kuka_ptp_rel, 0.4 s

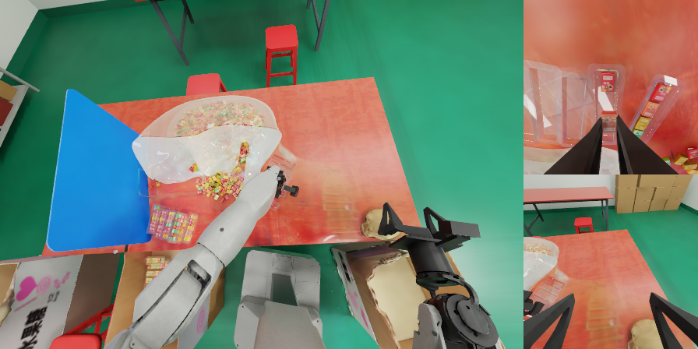R joints 32 -3 -3 126 -4 -27 -1, 436 -251 386, 92 -2 -40, -2 -100 0, 89. L joints 20 11 -41 -54 -60 14 64, 526 91 49, 0 -1 -100, -98 20 0, 15. Torso joints -87. Base. Head 15 60. Camera 353 67 840, 29 11 -95, 13 -99 -8

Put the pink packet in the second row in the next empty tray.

L: PTP_REL {A1 0.87, A2 -1.30, A3 -0.26, A4 2.89, A5 -0.09, A6 -0.13, A7 -1.32}
L: GRIP(12.4)
